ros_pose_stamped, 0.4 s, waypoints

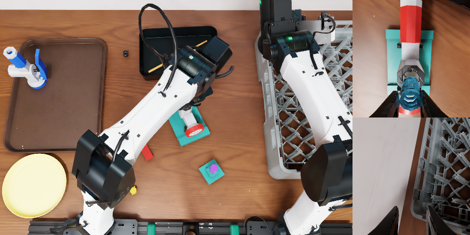R 504 -266 261, 62 -57 -53, -73 -19 -65, 24. L 347 20 173, 23 8 -97, 44 -90 3, 18. Camera 29 38 898, 34 1 -94, 1 -100 0
right_pose: {position: {x: 0.5043, y: -0.2661, z: 0.2613}, orientation: {x: -0.603, y: 0.634, z: -0.482, w: 0.033}}
right_gripper: {position: 0.0239}
left_pose: {position: {x: 0.3466, y: 0.0201, z: 0.1731}, orientation: {x: -0.966, y: -0.227, z: -0.121, w: 0.013}}
left_gripper: {position: 0.0176}

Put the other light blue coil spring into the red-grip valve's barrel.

right_pose: {position: {x: 0.5043, y: -0.2660, z: 0.2614}, orientation: {x: -0.604, y: 0.634, z: -0.482, w: 0.033}}
right_gripper: {position: 0.0242}
left_pose: {position: {x: 0.3439, y: 0.0169, z: 0.1614}, orientation: {x: -0.971, y: -0.207, z: -0.120, w: 0.023}}
left_gripper: {position: 0.0109}
